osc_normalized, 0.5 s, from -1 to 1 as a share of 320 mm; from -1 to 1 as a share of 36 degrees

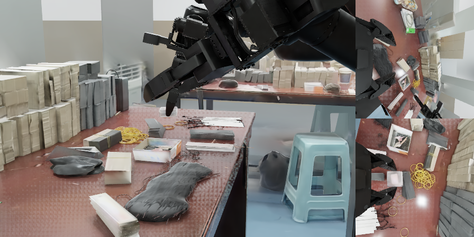R 381 -41 77, 26 4 -96, 18 -98 1, 56. L 270 429 208, 75 -36 -56, -41 -91 3, 92. Camera 46 1201 354, 23 -95 -23, -97 -24 0

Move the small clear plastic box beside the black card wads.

[-0.066, 0.121, -0.148, 0.007, 0.002, -0.029, 0.03, 0.000, 0.000, 0.000, 0.000, 0.000, 0.000, -1.00]
